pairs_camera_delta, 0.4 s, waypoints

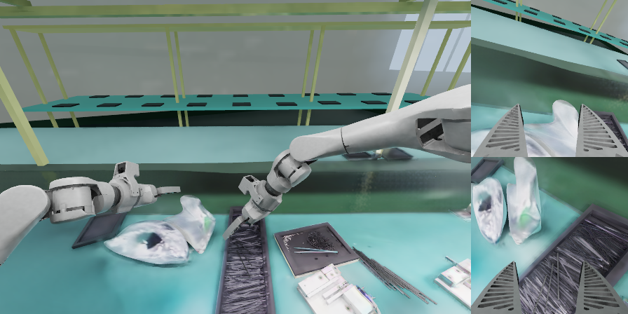R 11 268 701, -42 72 55, 72 -11 69, 117. L -270 135 713, 19 15 97, 96 -24 -15, 109. Base. Camera 643, -1 -89 -45

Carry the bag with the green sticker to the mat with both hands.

R: position x=-46 y=-26 z=+6 rotation rx=+8.9 ry=-9.3 rz=+21.7 grip=+3 | L: position x=+69 y=+31 z=+25 rotation rx=+0.4 ry=-8.3 rz=-12.3 | base forward=+0 left=+0 turn_left=+0.0
